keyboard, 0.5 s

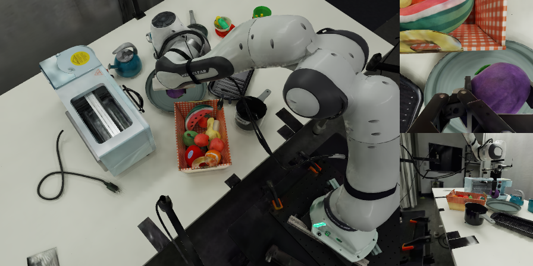R -96 947 653, 2 100 0, -100 2 -5, 62. Camera 1059, -1 89 45, 100 1 0

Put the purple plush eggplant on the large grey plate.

> f1 w1 x39
